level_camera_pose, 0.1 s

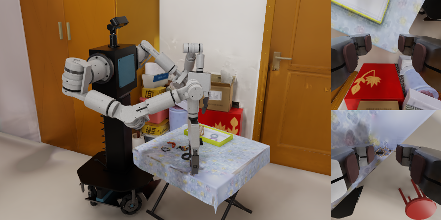R 148 838 1401, 4 100 -1, 1 -1 -100, 58. L 231 762 2062, 0 100 0, -93 0 36, 71. Camera 873, 0 34 94, 100 0 0
R537709600504600499501499400058 L558691765500600500407500536071

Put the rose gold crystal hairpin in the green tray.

R537710601504600500507499400027 L558690765500600500407500536071
